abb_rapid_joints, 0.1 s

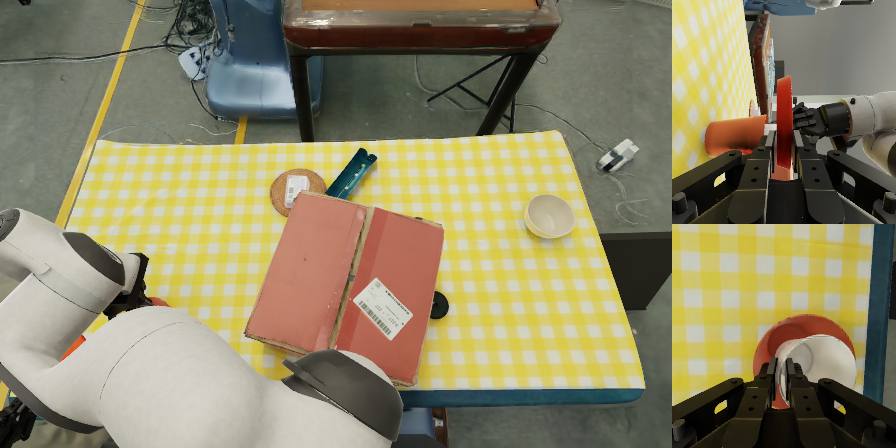R joints 58 47 0 -70 2 109 102, 373 363 138, -11 -11 -99, -99 0 11, 8. L joints 75 30 18 -137 -62 75 37, 205 532 154, 87 -49 0, 0 0 100, 14. Camera 228 -34 876, 40 0 -91, -1 -100 -1
T_ROB_R: MoveAbsJ [57.9,47.4,0.4,-69.9,1.7,108.7,102.0], vmax, fine, tool0;
T_ROB_R: g_MoveTo 8.3;
T_ROB_L: MoveAbsJ [75.5,29.8,17.8,-137.2,-61.8,75.4,37.0], vmax, fine, tool0;
T_ROB_L: g_MoveTo 14.0;

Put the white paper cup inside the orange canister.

T_ROB_R: MoveAbsJ [58.0,47.6,0.7,-72.9,1.8,112.6,101.5], vmax, fine, tool0;
T_ROB_R: g_MoveTo 8.5;
T_ROB_L: g_MoveTo 0.2;
